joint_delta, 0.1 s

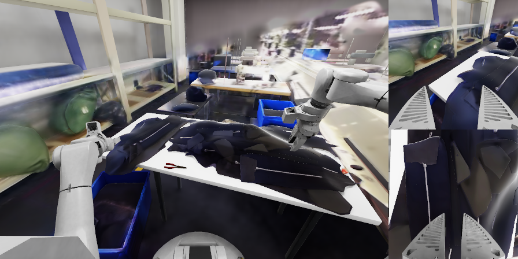R joints -18 -68 -64 -92 -11 -34 78, 362 -440 151, 28 -7 -96, 93 -21 29, 38. L joints 75 1 -18 -115 0 61 6, 421 468 137, 82 36 -45, 39 -92 -2, 119. Base. Camera -235 23 582, 87 0 -50, -1 -100 0

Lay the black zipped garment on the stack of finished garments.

R500500500500500500500502 B508500502
